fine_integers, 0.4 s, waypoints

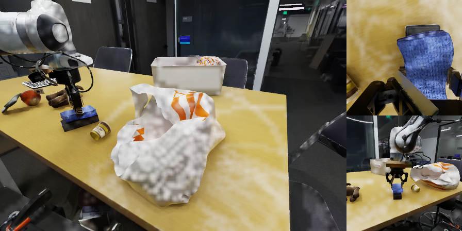R 455 276 55, 0 0 -100, 50 87 0, 56. Camera 70 -296 333, 81 37 -46, 41 -91 -1
45452,27560,5481,-8052,-30333,-59,5626

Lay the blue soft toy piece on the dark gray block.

45179,27430,5483,-8038,-30307,-25,1802
